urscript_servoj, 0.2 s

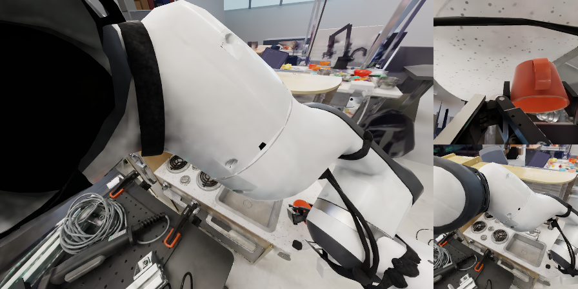R joints -20 75 -34 -73 92 116 -131, 603 -401 61, 50 36 -79, -59 81 -1, 58. Camera 291 -296 574, 58 44 -68, 55 -83 -7
servoj([-0.3483, 1.3174, -0.5889, -1.2784, 1.6071, 2.0286, -2.2781])
rq_move(87)

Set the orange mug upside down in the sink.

servoj([-0.3017, 1.1749, -0.6012, -1.4610, 1.5956, 1.9824, -2.3316])
rq_move(203)
